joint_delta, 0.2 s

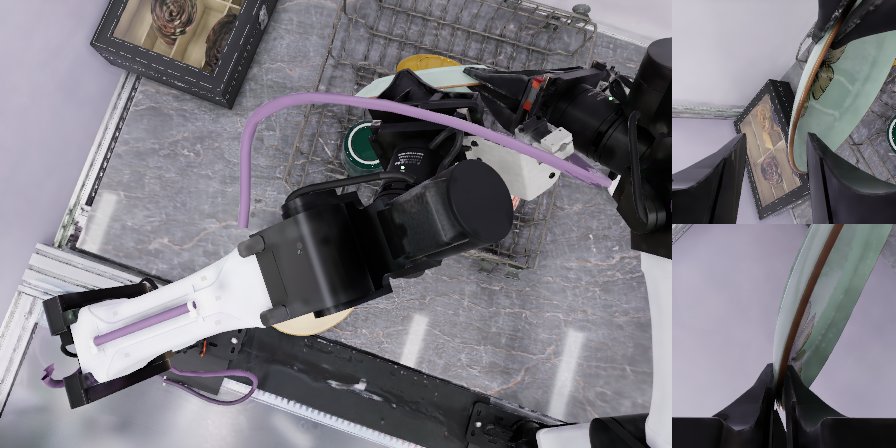R joints 25 108 123 -51 -27 104, 405 8 371, 44 73 -52, -70 -9 -71, 5. L joints -52 97 117 -51 -44 33, 351 68 404, 93 -7 -37, -35 -54 -76, 36. Camera 149 86 878, 11 4 -99, 32 -95 0

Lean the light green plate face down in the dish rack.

R500480501514477496495 L507501501479504499499
